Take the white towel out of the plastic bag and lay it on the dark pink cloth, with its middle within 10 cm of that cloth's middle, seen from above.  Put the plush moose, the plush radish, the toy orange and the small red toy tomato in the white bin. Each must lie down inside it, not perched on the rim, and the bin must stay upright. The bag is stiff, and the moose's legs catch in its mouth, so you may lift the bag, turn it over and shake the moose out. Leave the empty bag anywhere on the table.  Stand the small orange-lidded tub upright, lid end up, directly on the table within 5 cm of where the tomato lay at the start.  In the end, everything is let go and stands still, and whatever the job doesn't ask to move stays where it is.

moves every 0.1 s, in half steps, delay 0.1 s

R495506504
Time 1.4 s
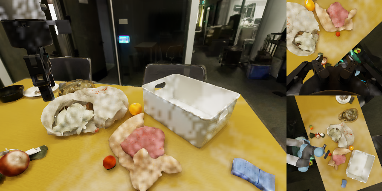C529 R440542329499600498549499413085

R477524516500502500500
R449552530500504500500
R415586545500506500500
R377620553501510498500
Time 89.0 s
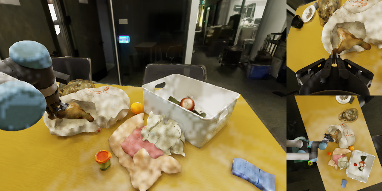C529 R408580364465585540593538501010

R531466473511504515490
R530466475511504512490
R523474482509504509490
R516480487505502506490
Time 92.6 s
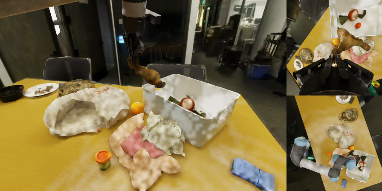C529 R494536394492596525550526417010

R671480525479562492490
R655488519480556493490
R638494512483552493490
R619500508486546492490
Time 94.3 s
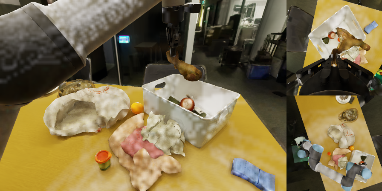C529 R528533397507599512510511401010

hold
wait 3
R509514504498502499490
R536554511497510498490
R572616519493520495490
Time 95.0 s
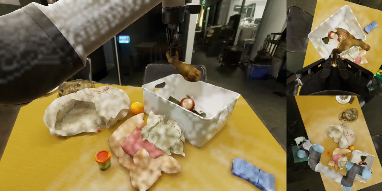C529 R528534397507599512510511401010

R606682523492532494490
R630740520491542491490
R606702513493536493491
R604724505492538490491
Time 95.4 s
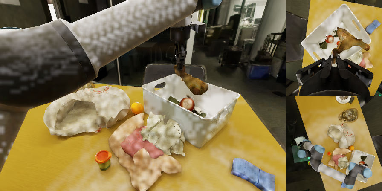C529 R539552400510599508499508400009

R594728495492538490491
R584724488492538490491
R566690486494532491491
R544634487496522495491
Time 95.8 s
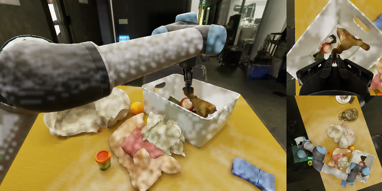C529 R552582400516599502481505402009

R526582491497514498491
R513544495498508499491
R508522496
R504512498
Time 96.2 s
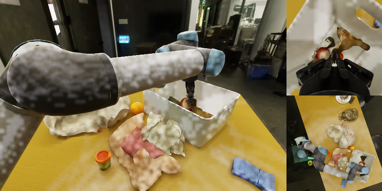C529 R555591399517598501476505403009

R502508497
R501506498
R501504498
hold
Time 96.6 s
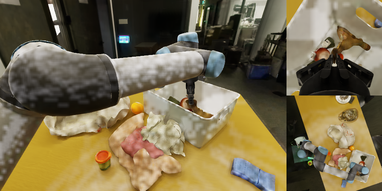C529 R555592399517598500475505403009

hold
hold
hold
R498498499500500500540
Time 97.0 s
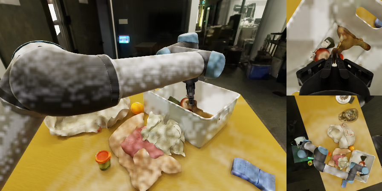C529 R555593399517598500475504403009

R498498499500500500540
R500498500500500500540
R500498500500500500540
R500496500500500500537
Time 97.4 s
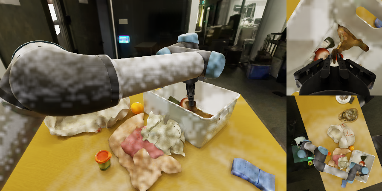C529 R555593399517599500475504403033

R499496502500500500523
R499496502501500498509
R500496503501500498507
hold
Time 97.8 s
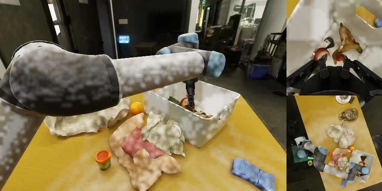C529 R555593398517599500475504403055

hold
hold
hold
hold
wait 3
